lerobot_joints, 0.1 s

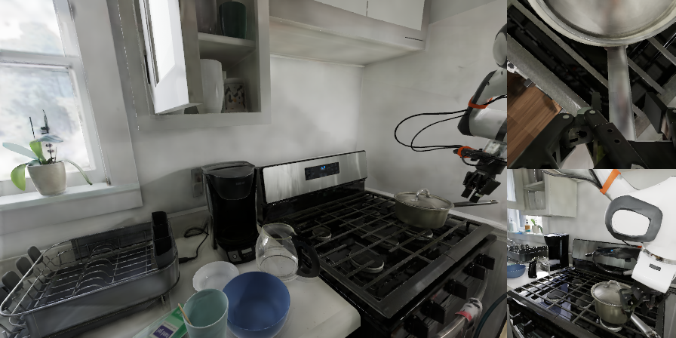R joints -10 15 -56 -126 36 124 53, 285 -442 156, 22 20 -95, 65 -76 -1, 48. Camera 53 673 481, 85 -48 -23, -50 -86 -4
{"j1.pos": -9.7, "j2.pos": 14.7, "j3.pos": -55.6, "j4.pos": -125.6, "j5.pos": 35.5, "j6.pos": 123.7, "j7.pos": 52.6, "grip.pos": 54}

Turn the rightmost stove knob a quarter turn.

{"j1.pos": -7.4, "j2.pos": 4.9, "j3.pos": -60.1, "j4.pos": -130.3, "j5.pos": 32.1, "j6.pos": 121.2, "j7.pos": 66.3, "grip.pos": 55}
